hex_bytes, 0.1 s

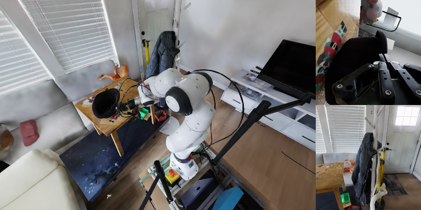R -328 690 595, -96 18 -20, -10 -93 -37, 4. Camera 1330, 0 73 68, 100 0 0

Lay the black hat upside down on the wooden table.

800800800800800800FFF
